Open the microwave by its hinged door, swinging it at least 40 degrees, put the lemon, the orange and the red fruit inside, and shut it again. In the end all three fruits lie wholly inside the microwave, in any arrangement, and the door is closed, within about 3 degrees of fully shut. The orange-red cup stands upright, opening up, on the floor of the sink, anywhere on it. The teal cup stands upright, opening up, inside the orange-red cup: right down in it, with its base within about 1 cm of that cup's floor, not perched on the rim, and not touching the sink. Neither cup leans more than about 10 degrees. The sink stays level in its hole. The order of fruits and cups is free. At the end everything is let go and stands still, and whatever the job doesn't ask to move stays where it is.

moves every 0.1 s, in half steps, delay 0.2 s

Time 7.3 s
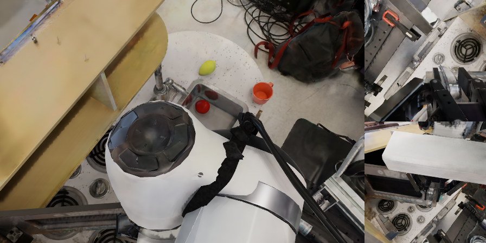C566 R494658270501599490400500492040e592533244

hold
hold
hold
hold
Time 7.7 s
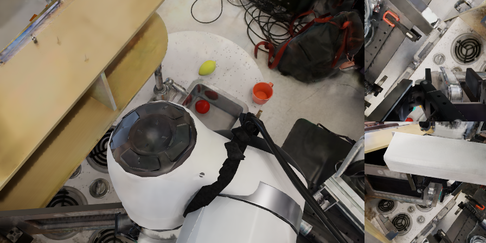C566 R494658270501599490400500492050e595533244

hold
R500476498499498514500
R501452496496494528500
R525424506493484531500
R545418520491476525500
R540430544495470511500
R531448556502464502500
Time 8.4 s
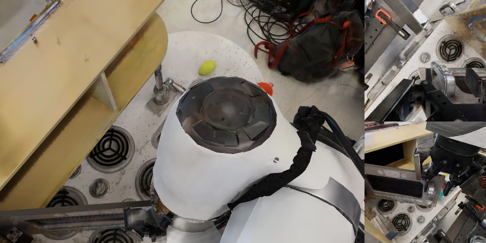C566 R497645272483597486404480482050e607533241

R513472564510464494500
R503484568512464492500
R499498571516466491500
R498504575516466491500
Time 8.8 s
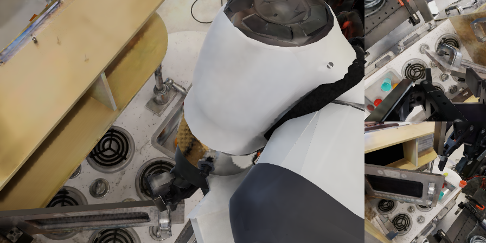C566 R502637284487598487412483456050e612533241

R500504545510480494500
R501514541507488495510
R503528550511484496510
R503542568513482495508
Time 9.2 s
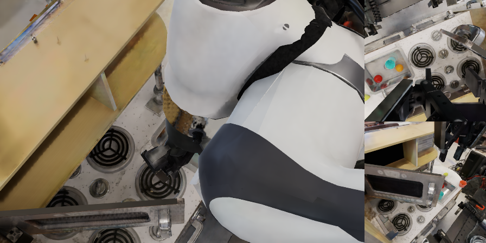C566 R501638294493600493420491441052e605533245

R501528543507490497500
R501528531504496499500
R506538536506496499500
R511560552508496500500
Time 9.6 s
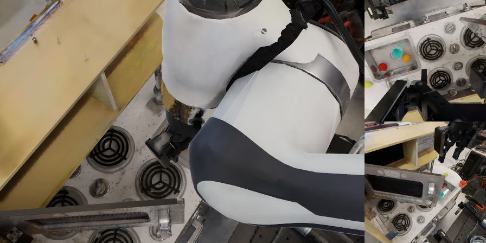C566 R502644304495600499425496434060e599533247

R504546538
R504540529504498501500
R507544534504498499500
R510564547506500499500
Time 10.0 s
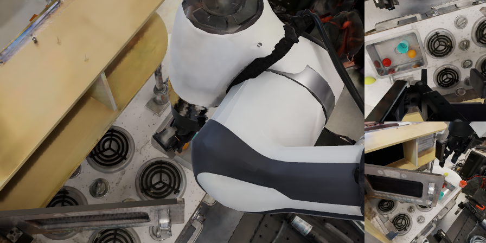C566 R503654311495600503426499433060e593534251

R504546536
R504540529504498501500
R507544534504498501500
R510564547506498499500
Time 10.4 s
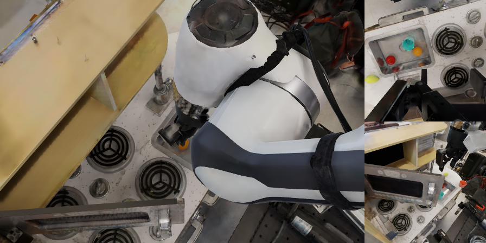C566 R504664318496600506426501432060e585536255

R505548534
R501538531504500501500
R506542538506500501500
R510562549506498499500
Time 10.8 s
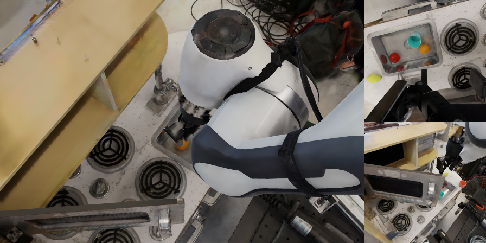C566 R506674325495599510427503432060e578539259

R505548534
R501540531504500501500
R504544536506500501500
R509564545506498501500
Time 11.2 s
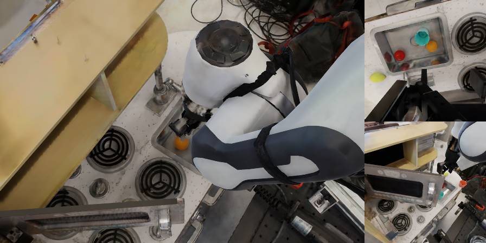C566 R507684332495599513427506432060e570543265

R504548536
R501538533504498501500
R504544536506498499500
R509564545506500499500
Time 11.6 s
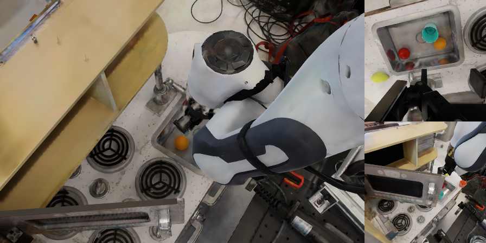C566 R509694339495598517428508431060e563550271

R506550536
R503538533504498501500
R503544533506498501500
R507564544506498501500
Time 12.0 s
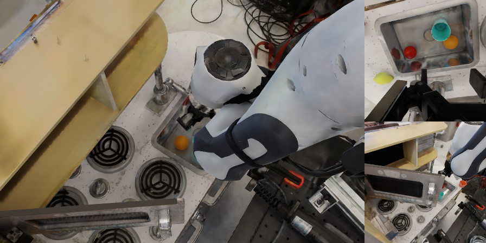C566 R510704346495598520428510431060e558557277

R504550536
R502540535504500501500
R504544536506500499500
R507566543506498499500
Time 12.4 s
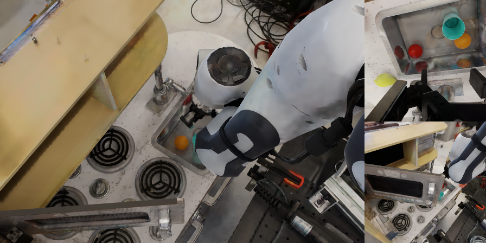C566 R511714353494597523428512431060e553566284

R504550536
R503540533504498501500
R504544536
R506564538506500499500
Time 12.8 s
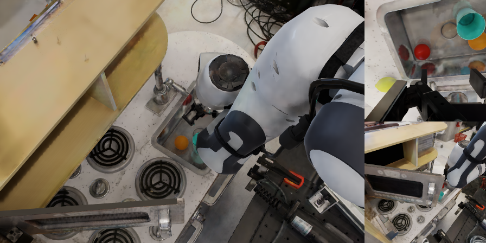C566 R513724360494596527429514431060e550576289

R503552533
R497536522
R498528518
R500534518
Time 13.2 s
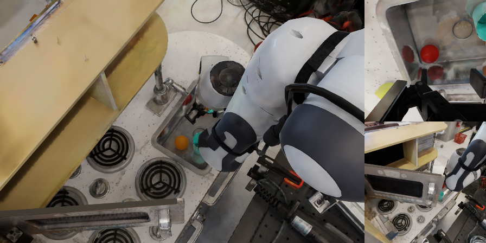C566 R513734366494595529429516432060e548585293

R500532516502498500500
R497522512
R500516508
R502514511
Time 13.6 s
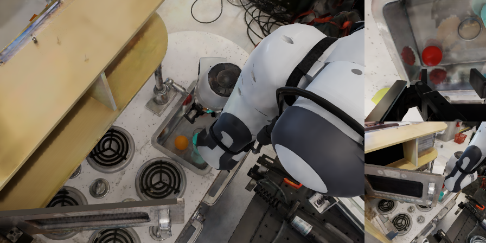C566 R513740368494595530429517431060e547590295

R502514511
R500518508
R498516508
R499510506
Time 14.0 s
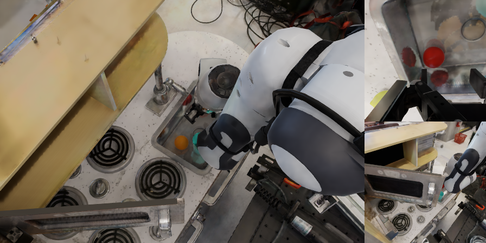C566 R514742370494595530429517431060e547593296

R501504504
hold
hold
hold
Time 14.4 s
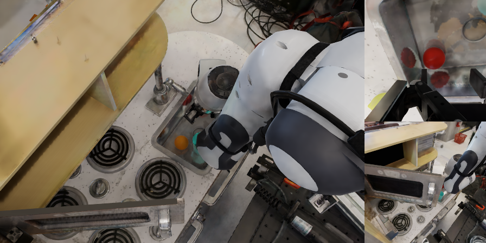C566 R513744370494595530429517431060e547596297

R499522506
R497540512
R497548516
R497540516
R495528513
R495528511
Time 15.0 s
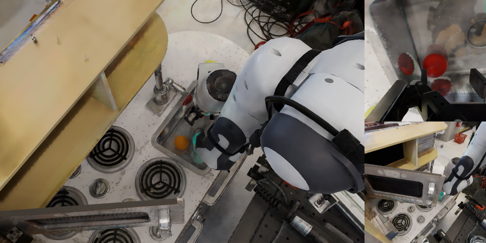C566 R513751372494595530429517431060e547602299

R496530509
R498528510
R499516506
R498512500
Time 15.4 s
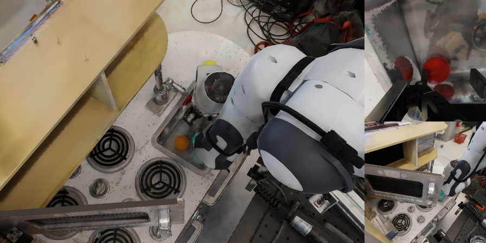C566 R513756375494595530429517431060e547607300

R493502496
R491498494
R490500488
R491498486
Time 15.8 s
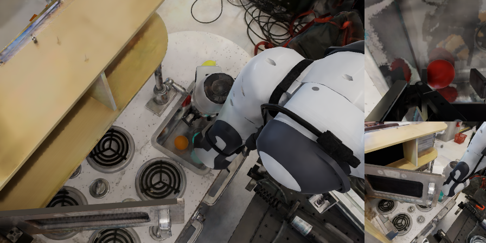C566 R512758374493595530430517431060e547609300

R492498488
R497498495
R497498495
R495498493
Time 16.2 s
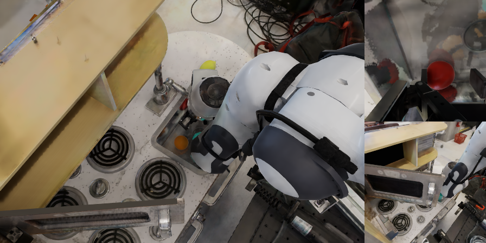C566 R509758372493595530430517431060e546608298

R492498490
R497498495
hold
R506498501
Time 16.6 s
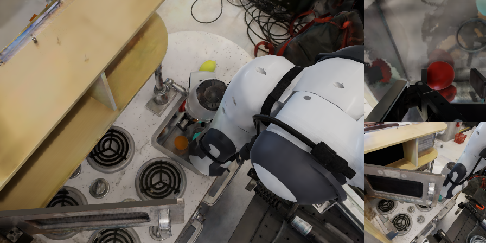C566 R508758370493595530430517431060e545608297

hold
hold
hold
hold
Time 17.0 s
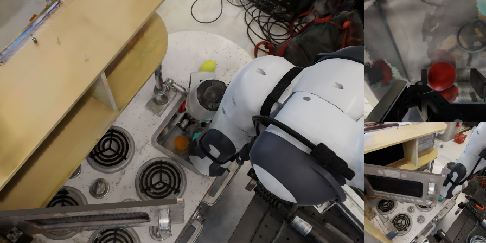C566 R508758370494595530429517431060e545608298

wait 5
R502506509497500503494
R502510517492498507494
R504512521492496508494
R504510521492496508500
R497508505
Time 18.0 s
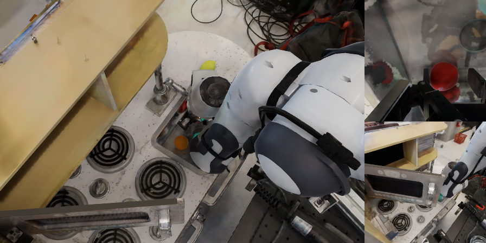C566 R510758373491596527429513430054e548609301

R492506498
R496502501500500500460
R498502502500500500460
R502500502500500498460
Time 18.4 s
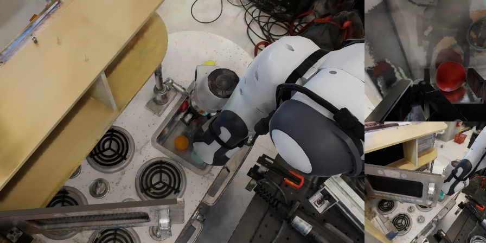C566 R509759373488596525430510429051e552609305

R500500500500500500460
R500500500500500500464
R500500500500500500464
R503482495500500500464
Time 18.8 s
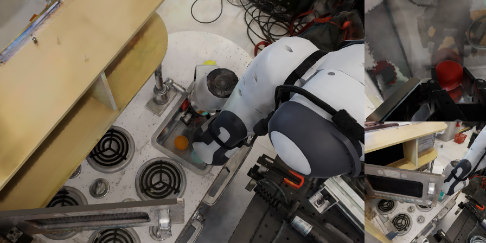C566 R509759374489596525430510429037e552609304

R505462489
R508432481
R509416475
R511418476
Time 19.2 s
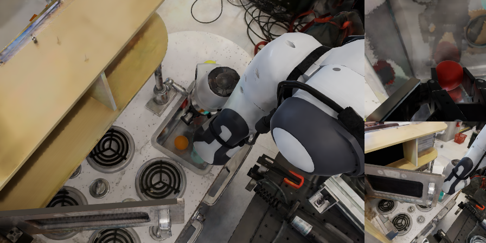C566 R510753372488596525430510430037e553603303

R513426478
R509460488
R503486495
hold
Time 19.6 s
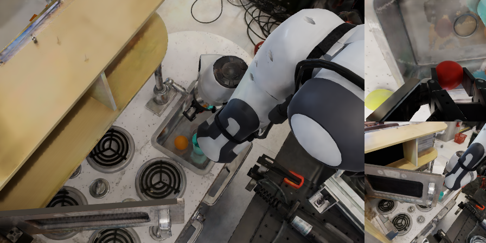C566 R512739368489596525430510430037e553590301

hold
hold
hold
hold
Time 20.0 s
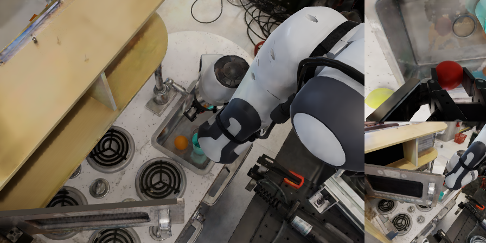C566 R512739369489596525430510429037e553589300

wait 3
R502500498e498498498
R505498497e498496498
R509496498499498496490e499494496
R511496494497498493490e499490494
R517496496495498493490e497488493
R518494492495496493490e496486491
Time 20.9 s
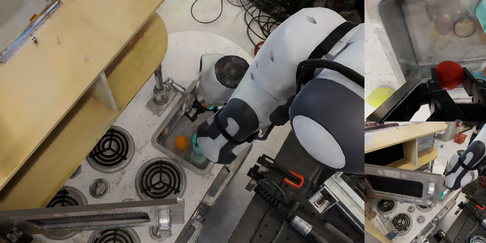C566 R513739368491596525431511429037e553588299

R519492486493494492490e494484489
R520490482492494492490e497480487
R525490481490492492490e497480487
R522490476488492491490e495480485
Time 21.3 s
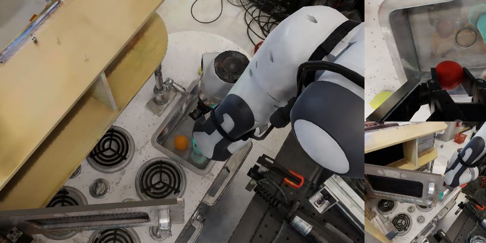C566 R517737366495598520434512426037e552585297

R519488467485492493490e494478482
R518486463485490495490e494476480
R516486456484488499490e496474479
R511486451482488500490e496474479
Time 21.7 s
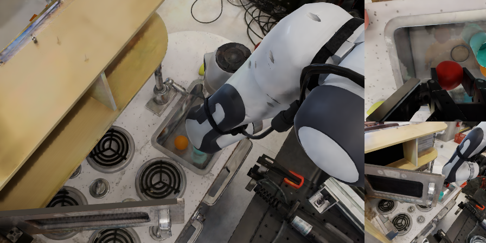C566 R521735360499599511439508421037e551580294

R506484446481488504490e499474477
R498480442480486508490e499472477
R491478437481484512490e499470475
R484476433481484514490e500470473
